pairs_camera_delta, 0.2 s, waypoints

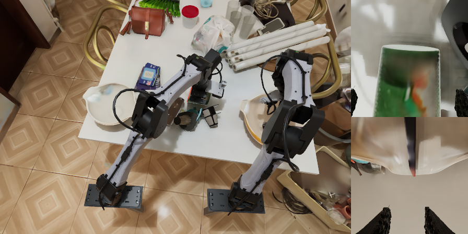R 454 -18 771, 59 63 51, 45 -78 44, 33. L 117 -108 937, 16 26 95, -25 94 -22, 93. Camera 858, 1 -46 -89

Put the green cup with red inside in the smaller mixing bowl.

R: position x=-1 y=-9 z=-15 rotation rx=+1.3 ry=+1.1 rz=-0.5 grip=+1 | L: position x=-1 y=+10 z=+32 rotation rx=-1.0 ry=-1.0 rz=+0.4 grip=+1
